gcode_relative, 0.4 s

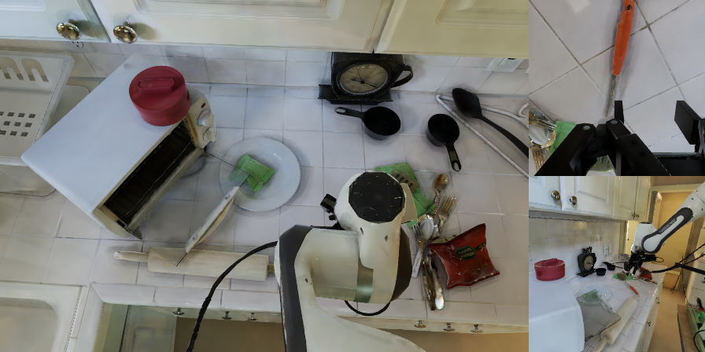R 479 -183 124, 18 -14 -97, 63 78 0, 52. Camera 261 16 887, 41 -3 -91, -8 -100 -1

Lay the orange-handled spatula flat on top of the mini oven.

G91 G1 X-13.3 Y1.3 Z-11.9 A-1.6 B-1.3 C-4.3 S52.5
